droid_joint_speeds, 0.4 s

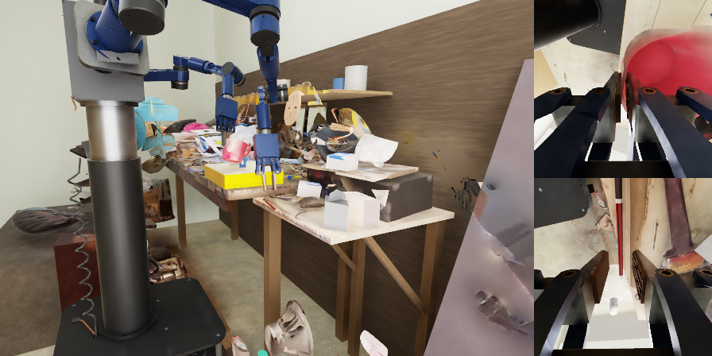R joints -8 82 -54 87 87 -19, 416 -196 32, -6 -31 -95, 98 -19 0, 24. L joints 0 57 -82 58 -61 27, 346 50 170, -20 -38 -90, 96 11 -26, 4. Camera -75 -1147 261, 44 88 -18, 89 -45 0

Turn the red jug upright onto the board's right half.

[0.00, 0.00, 0.00, 0.00, 0.00, 0.00, 0.68, -0.11, 0.28, 0.20, 0.47, -0.03, 0.49, 1.00]
